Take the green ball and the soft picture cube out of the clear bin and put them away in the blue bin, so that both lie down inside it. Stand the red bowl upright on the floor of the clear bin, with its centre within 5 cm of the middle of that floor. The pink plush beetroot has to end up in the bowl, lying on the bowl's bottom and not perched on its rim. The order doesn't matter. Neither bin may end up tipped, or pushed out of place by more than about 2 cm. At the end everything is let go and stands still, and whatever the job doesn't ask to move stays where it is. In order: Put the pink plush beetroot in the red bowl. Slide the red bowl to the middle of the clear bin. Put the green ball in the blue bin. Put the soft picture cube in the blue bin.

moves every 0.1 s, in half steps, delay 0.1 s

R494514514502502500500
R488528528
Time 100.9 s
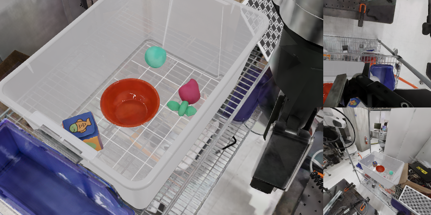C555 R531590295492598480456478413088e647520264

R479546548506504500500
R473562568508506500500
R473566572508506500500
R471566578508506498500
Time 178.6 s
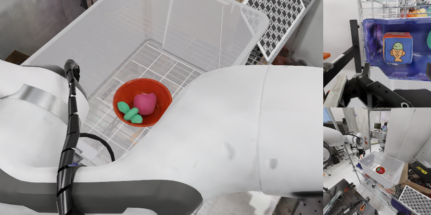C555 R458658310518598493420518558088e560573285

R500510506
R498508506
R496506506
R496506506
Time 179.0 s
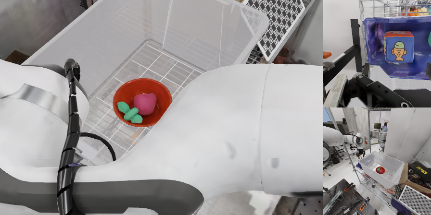C555 R459659311518598494420519558088e560573285

R494506504
R494506502
R494506502
R494504500
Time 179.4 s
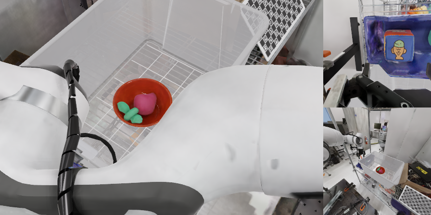C555 R459659311519598495420519557088e560573285

R492502500
R492500500
R492500500
R492500500
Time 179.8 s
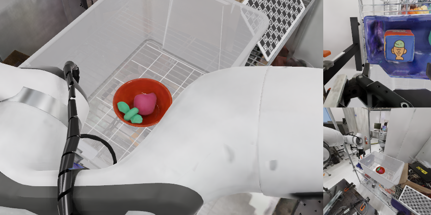C555 R459659311519598495420519557088e560573285

R494500500
R496500502
hold
hold
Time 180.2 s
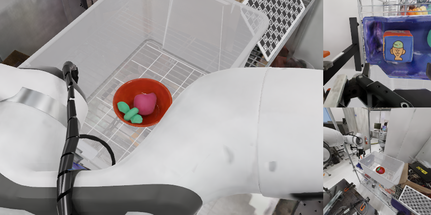C555 R458659311518598495420518557088e560574285

hold
hold
hold
hold
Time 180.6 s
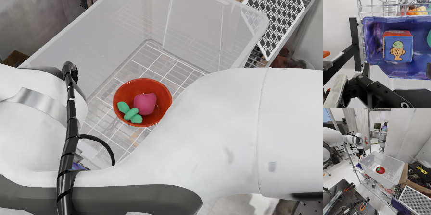C555 R458659311518598495420518557088e560574285

hold
hold
hold
hold
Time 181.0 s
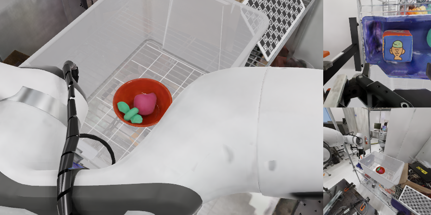C555 R458659311518598495420518558088e560574285

hold
hold
hold
hold
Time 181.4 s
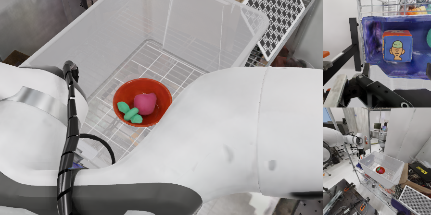C555 R458659311518598495420518558088e560574285

done
